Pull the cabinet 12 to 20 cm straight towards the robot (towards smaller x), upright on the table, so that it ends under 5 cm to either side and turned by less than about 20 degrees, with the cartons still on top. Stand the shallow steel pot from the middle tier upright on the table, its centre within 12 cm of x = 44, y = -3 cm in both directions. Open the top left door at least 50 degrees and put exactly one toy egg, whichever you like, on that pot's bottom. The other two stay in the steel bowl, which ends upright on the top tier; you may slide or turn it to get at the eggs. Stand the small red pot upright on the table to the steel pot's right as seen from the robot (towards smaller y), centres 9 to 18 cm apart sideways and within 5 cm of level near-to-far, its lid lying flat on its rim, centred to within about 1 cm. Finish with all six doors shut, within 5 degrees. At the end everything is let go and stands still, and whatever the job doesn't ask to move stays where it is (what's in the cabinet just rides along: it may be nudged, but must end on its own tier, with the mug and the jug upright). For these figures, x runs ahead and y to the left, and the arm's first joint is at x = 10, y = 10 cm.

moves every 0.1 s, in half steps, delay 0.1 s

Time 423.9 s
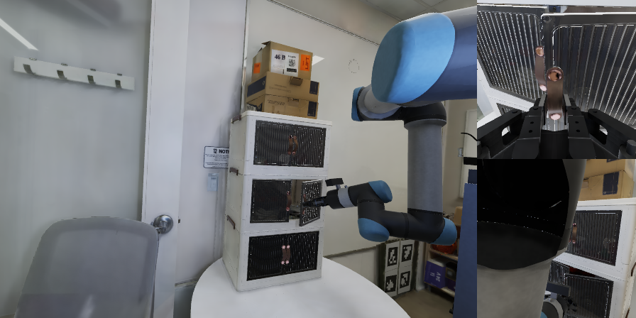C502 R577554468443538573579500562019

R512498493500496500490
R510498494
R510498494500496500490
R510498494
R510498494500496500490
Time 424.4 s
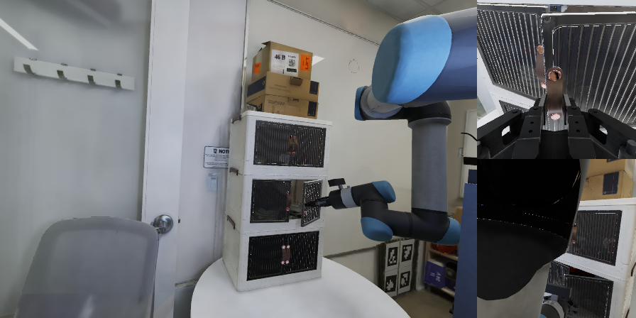C502 R579554467441538572577500563019

R510498494
R509498495500496500490
R509498495
R509498495500496500490
R509498495
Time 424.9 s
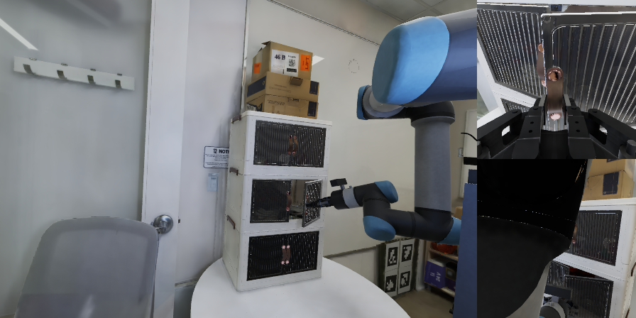C502 R580554466440538570576500565019

R509498495500496500490
R509498495
R509498495500496500490
R507498496
R505498497
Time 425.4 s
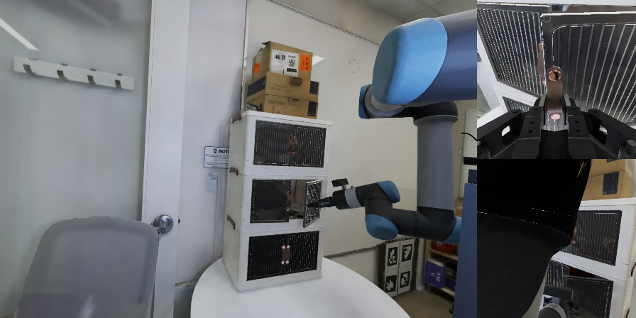C502 R581554466438538569575500567019

R503498498
hold
hold
hold
hold
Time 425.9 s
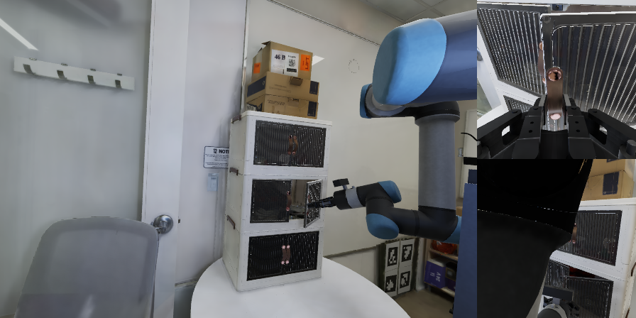C502 R581554465438538569574500567019

R500498500501500502514
R500498500501500502507
R500498500501500502507
R500498500500500500507
hold
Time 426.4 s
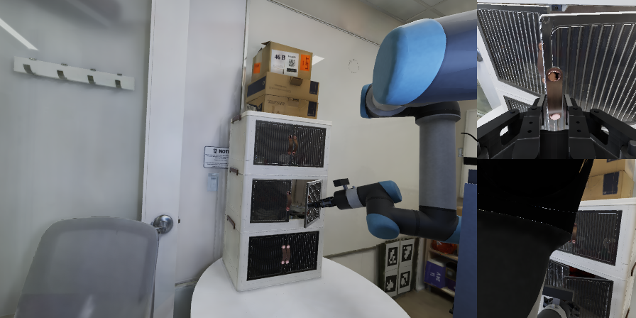C502 R581554465438538569574500567025

hold
R497504499
R497504499
R497504499
R497504499
R497504499
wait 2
R505502490500506500500
R514502480500512500500
R509502473501520502500
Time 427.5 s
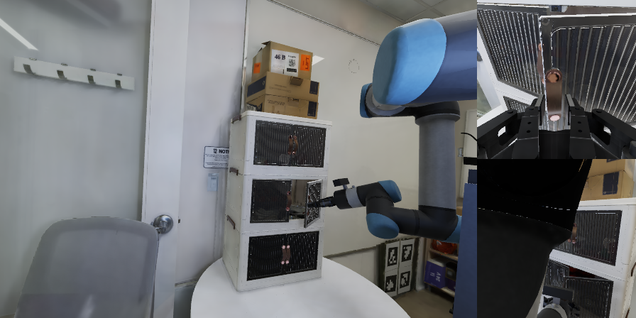C502 R581554465438538569575500567026

R505502469501528502500
R491502473501532502500
R478502479500534500500
R469502484500534500500
R461500486500532500500
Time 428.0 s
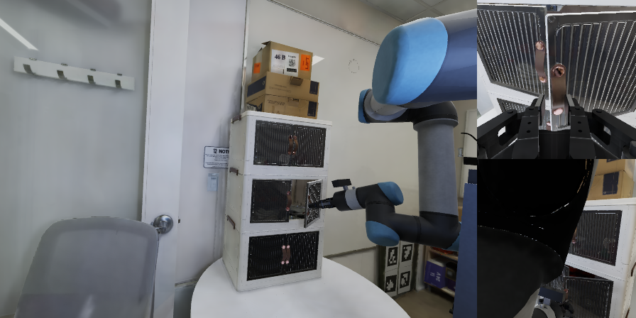C502 R581554462448538577583499556026

R458500488499532503500
R456500489499532503500
R455500488499532503500
R455502488501532502500
R455502488501532502500
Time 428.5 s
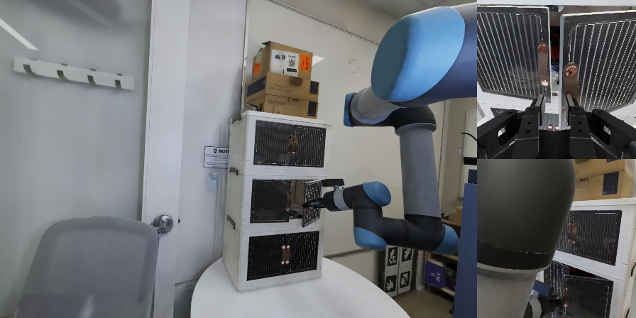C502 R575554461462538584591500541026

R455502488500532500500
R454502490500532500500
R455500492500534500500
R460500503501536502500
R466500514501536502500
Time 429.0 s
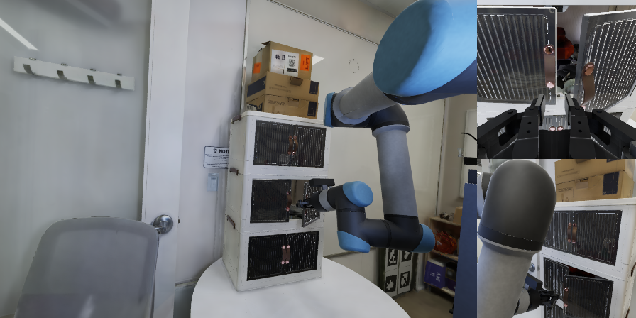C502 R568554460477538590597499525026

R478500525501534502500
R487500536501532502500
R495498543501528502500
R499496548500528500500
R501496548500526500500
